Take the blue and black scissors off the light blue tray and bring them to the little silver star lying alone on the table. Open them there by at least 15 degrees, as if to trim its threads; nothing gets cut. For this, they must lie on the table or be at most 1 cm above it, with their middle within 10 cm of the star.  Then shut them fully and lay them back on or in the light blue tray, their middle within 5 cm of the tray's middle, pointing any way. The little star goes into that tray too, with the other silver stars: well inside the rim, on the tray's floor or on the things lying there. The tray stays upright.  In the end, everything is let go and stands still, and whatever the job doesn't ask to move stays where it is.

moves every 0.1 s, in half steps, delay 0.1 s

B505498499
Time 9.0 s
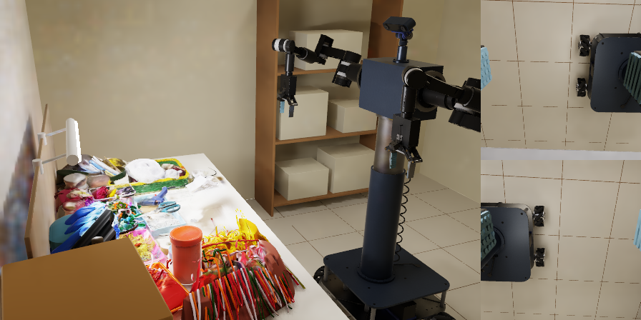C519 R557643825496600498461500592086 L638644627502600501467500594086 E500537

R501498496 B509496500
R501498496 B514494500
B517492500
R503500497 B518492500
R501500496 B518492500
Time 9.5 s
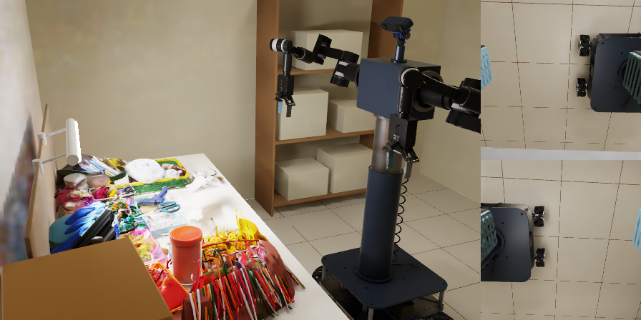C519 R553643825496600498461500592085 L634644627502600501467500594086 E500537

B518492500
B518492500
B517491500
B517491500
B517491500
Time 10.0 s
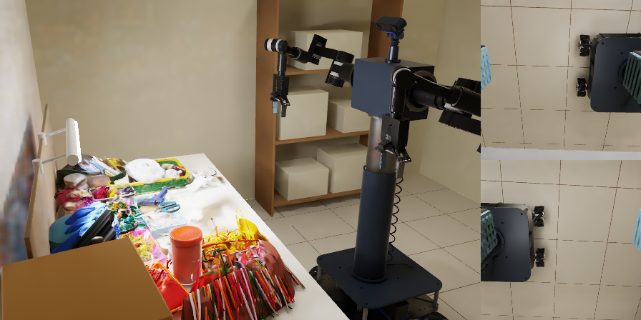C519 R547643825496600498461500592085 L627644628502600501467500594086 E500537

B518492500
B518492500
B518492500
B518492500
B518492500
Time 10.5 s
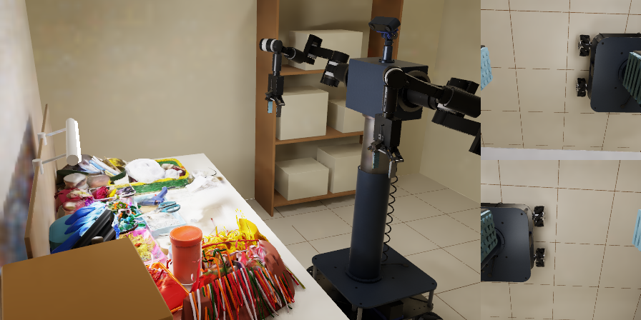C519 R541643826496600498461500592085 L621644628502600501467500594086 E500537

B518492500
B518492500
B517492500
B517492500
B517491500
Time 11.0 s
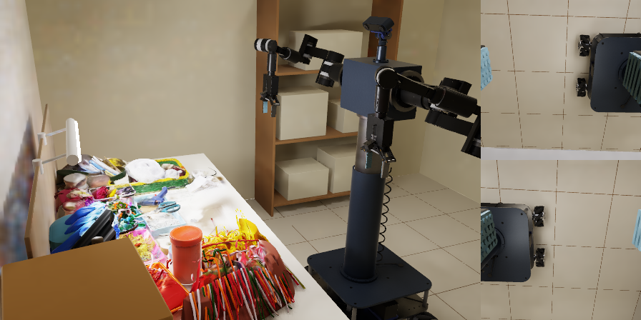C519 R535643826496600498461500592085 L615644628502600501467500594086 E500537

B518491500
B518491500
B518492500
B518492500
B518492500
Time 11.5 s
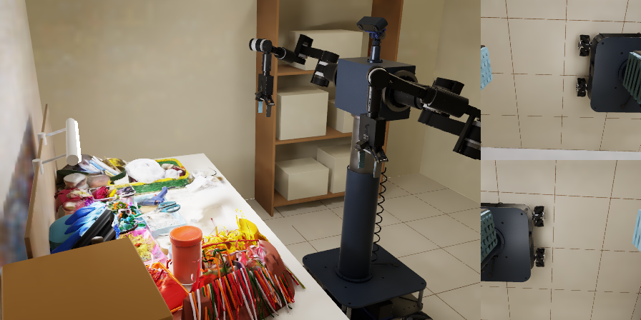C519 R528643826496600498461500592085 L608644629502600501467500594086 E500537

B517492500
B517492500
B517492500
B518492500
B518492500
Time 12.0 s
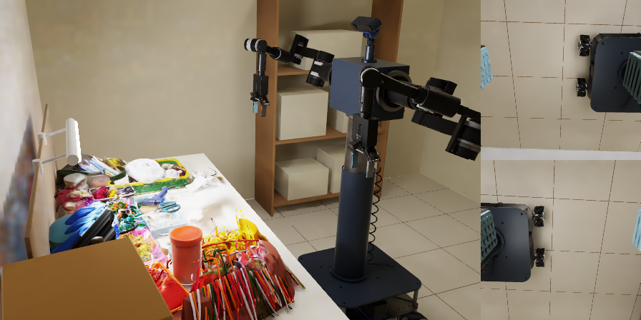C519 R522643827496600498461500592085 L602644629502600501467500594086 E500537

B518491500
B518491500
B518491500
B518492500
B518492500
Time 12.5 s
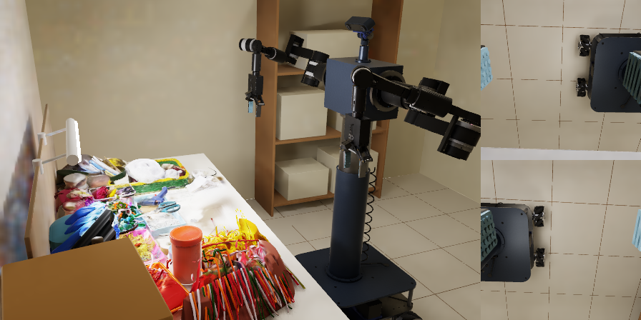C519 R515643827496600498461500592085 L596644629502600501467500594086 E500537

B517492500
B517492500
B517492500
B518492500
B518492500
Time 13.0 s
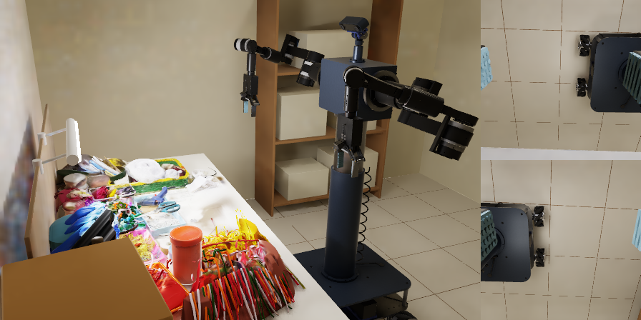C519 R509643827496600498461500592085 L590644630502600501467500594086 E500537

B518491500
B518491500
B518491500
B518492500
B518492500
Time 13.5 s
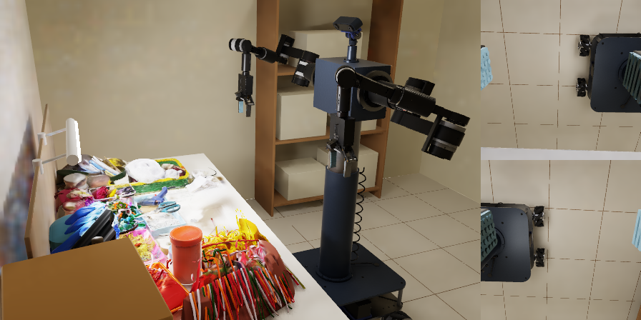C519 R503643828496600498461500592085 L583644630502600501467500594086 E500537

B517492500
B517492500
B517492500
B518492500
B518492500
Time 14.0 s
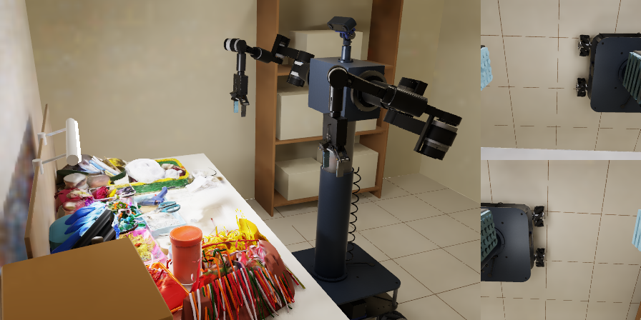C519 R497643828496600498461500592085 L577644630502600501467500594086 E500537

B518492500
B518491500
B518491500
B518491500
B518492500
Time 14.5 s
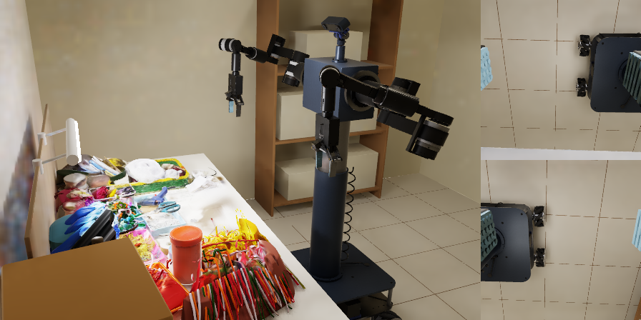C519 R490643828496600498461500592085 L570644631502600501467500594086 E500537

B517492500
B517492500
B517492500
B518492500
B518492500
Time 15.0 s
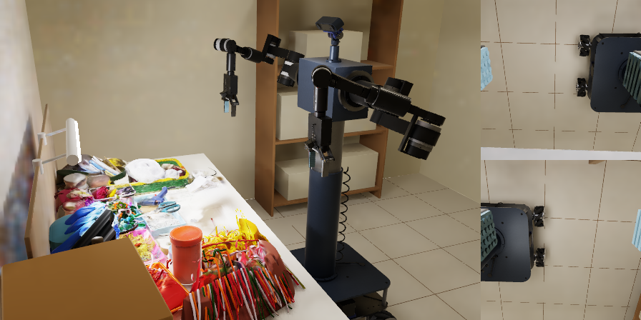C519 R484643829496600498461500592085 L564644631502600501467500594086 E500537

B518492500
B518491500
B518491500
B518491500
B518492500
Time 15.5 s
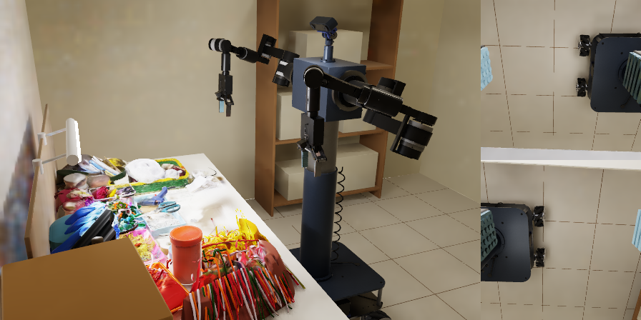C519 R478643829496600498461500592085 L558644631502600501467500594086 E500537

B517492500
B517492500
B517492500
B518492500
B518492500
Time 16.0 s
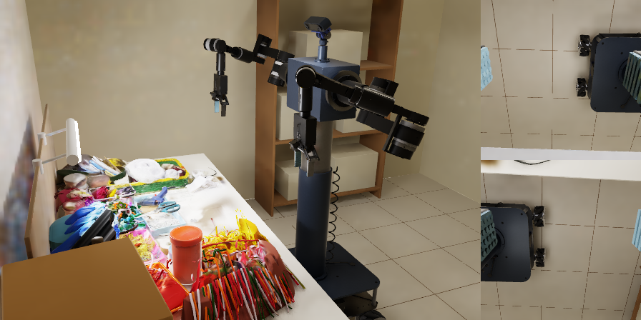C519 R471643829496600498461500592085 L552644632502600501467500594086 E500537

B518492500
B518491500
B518491500
B518491499
B518492500
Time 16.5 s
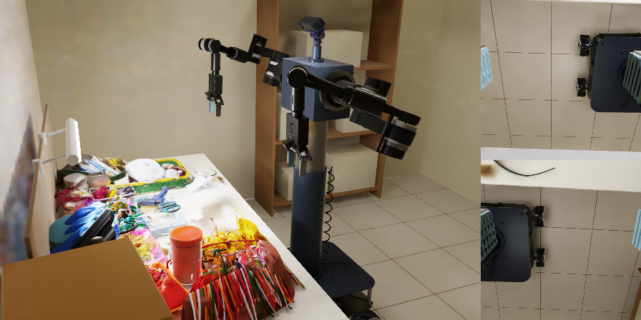C519 R465643830496600498461500592085 L545644632502600501467500594086 E500537

B517492500
B517492500
B517492500
B518492500
B518492500
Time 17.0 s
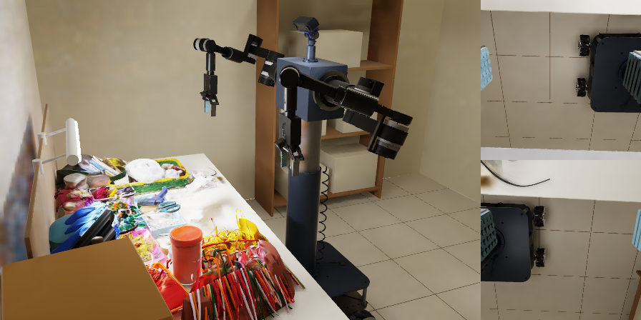C519 R459643830496600498461500592085 L539644632502600501467500594086 E500537

B518492500
B518491500
B518491500
B518491500
B518492500
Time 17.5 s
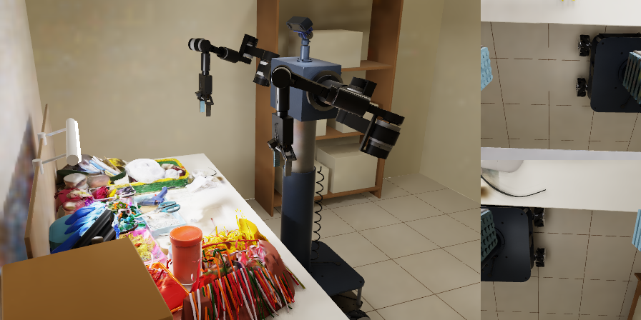C519 R452643831496600498461500592085 L533644633502600501467500594086 E500537

B517492500
B517492500
B517492500
B518492500
B518492500
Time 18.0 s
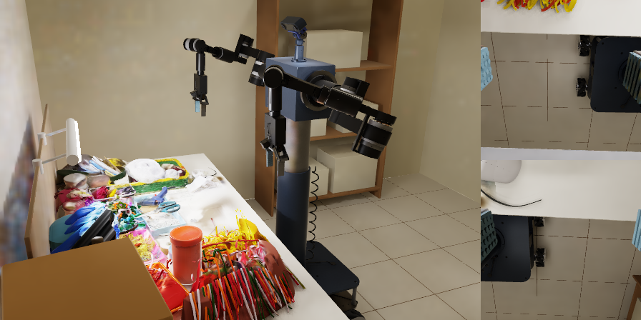C519 R446643831496600498461500592085 L526644633502600501467500594086 E500537

B518492500
B518491500
B518491500
B518491500
B518492500
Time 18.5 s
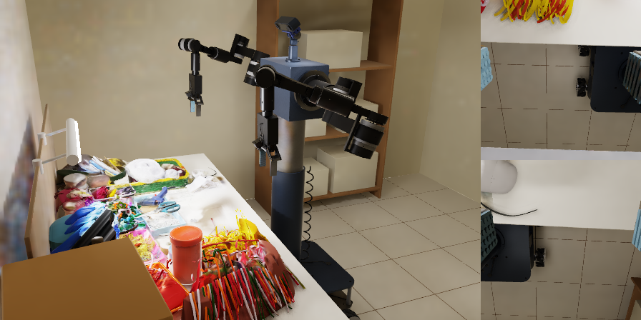C519 R440643831496600498461500592085 L520644634502600501467500594086 E500537

B518492500
B517492500
B517492500
B517492500
B518492500
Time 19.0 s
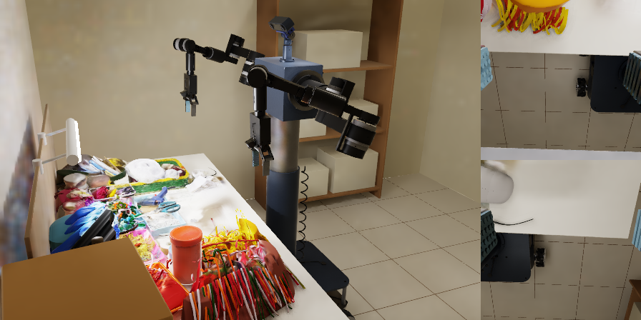C519 R433643831496600498461500592085 L514644634502600501467500594086 E500537

B518492500
B518492500
B518491500
B518491500
B518491500
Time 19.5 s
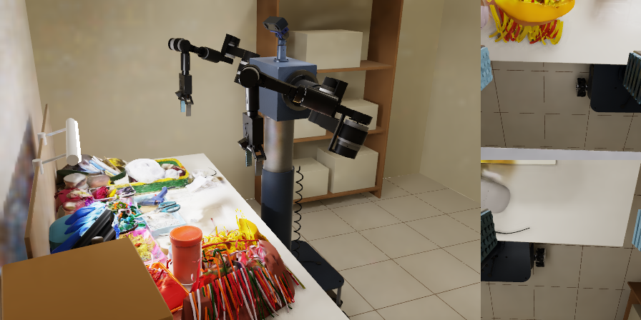C519 R427643832496600498461500592085 L507644634502600501467500594086 E500537

B518492500
B517492500
B517492500
B517492500
B518492500
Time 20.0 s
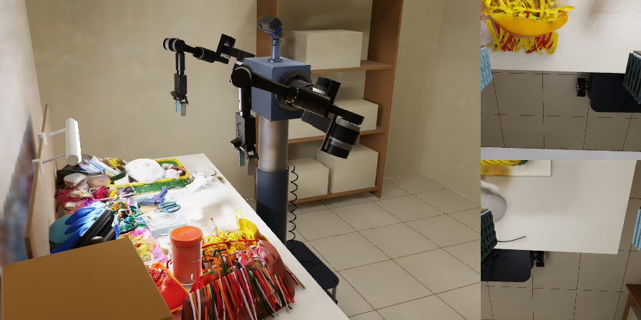C519 R421643832496600498461500592085 L501644635502600501467500594086 E500537

B518492500
B518492500
B518491500
B518491500
B518491500
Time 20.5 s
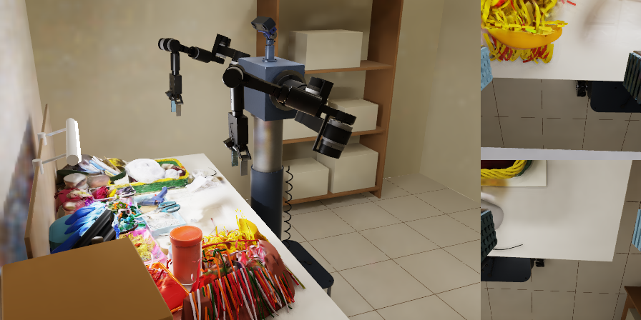C519 R414643832496600498461500592085 L495644635502600501467500594086 E500537

B518492500
B517492500
B513494500
B508496500
hold
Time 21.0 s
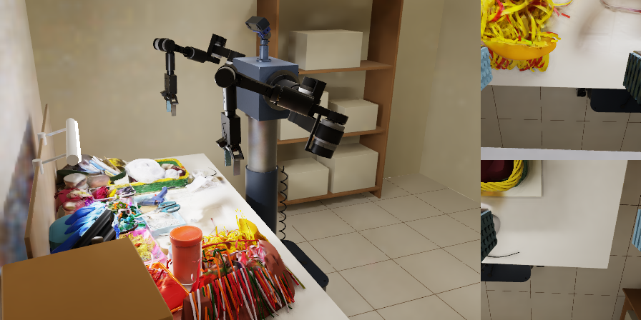C519 R409643833496600498461500592085 L489644635502600501467500594086 E500537

hold
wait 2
L496500500
L484502498500498500500
L465506495498494499500
L448510497498492499500
